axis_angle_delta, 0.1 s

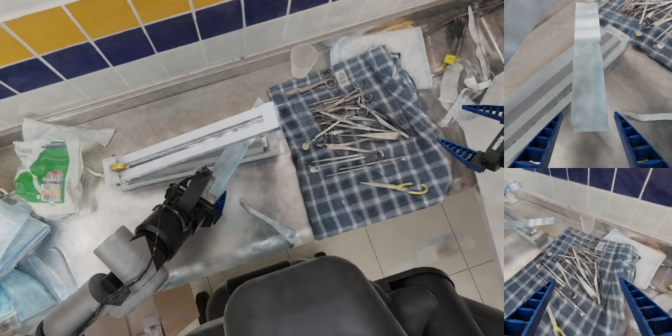R 269 -461 239, 70 43 -57, 53 -84 2, 84. L 325 52 85, 46 -54 -71, -76 -64 0, 67. Camera 194 -9 892, 18 -6 -98, -31 -95 0

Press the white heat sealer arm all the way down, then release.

right position: 1.8 5.5 0.9; rotation: -0.33 0.47 0.82 5.5; gripper: 6.4
left position: -0.2 0.8 1.3; rotation: 0.41 -0.04 -0.91 0.1; gripper: 6.8
